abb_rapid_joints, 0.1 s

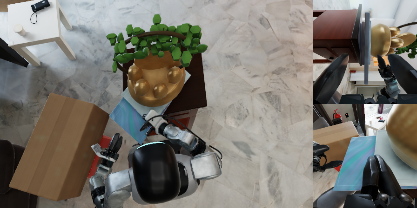R joints -7 -14 32 -42 28 60 -10, 247 22 836, 66 58 -47, 66 -75 -1, 0. L joints 26 24 14 3 -86 48 -40, 196 147 777, 83 -56 0, 1 0 100, 78. Camera -12 6 1868, 28 -4 -96, -20 -98 -2
T_ROB_R: MoveAbsJ [-6.6,-13.5,32.1,-42.3,27.8,59.6,-10.0], vmax, fine, tool0;
T_ROB_R: g_MoveTo 0.0;
T_ROB_L: MoveAbsJ [26.1,23.7,14.3,3.5,-86.2,47.7,-40.2], vmax, fine, tool0;
T_ROB_L: g_MoveTo 78.0;

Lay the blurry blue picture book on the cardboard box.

T_ROB_R: MoveAbsJ [-6.7,-13.5,32.1,-42.1,27.9,59.6,-9.9], vmax, fine, tool0;
T_ROB_L: MoveAbsJ [26.1,23.7,14.3,3.4,-86.2,47.7,-40.1], vmax, fine, tool0;
T_ROB_L: g_MoveTo 73.7;
